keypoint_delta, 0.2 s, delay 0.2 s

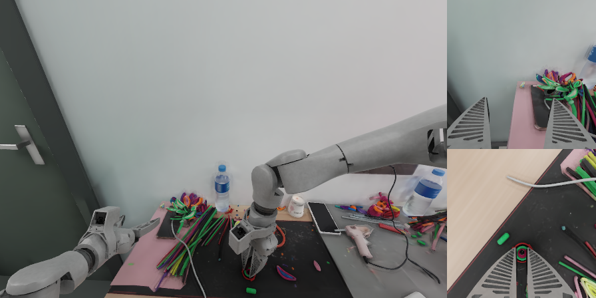R 84 587 328, -10 99 -8, -59 1 81, 18. L -293 519 457, 8 47 88, 100 0 -9, 119. Base. Camera 615, 0 46 89, 100 0 0

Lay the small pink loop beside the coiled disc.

R500478500515501482489501517 L500500500496500500504500500 B500500500
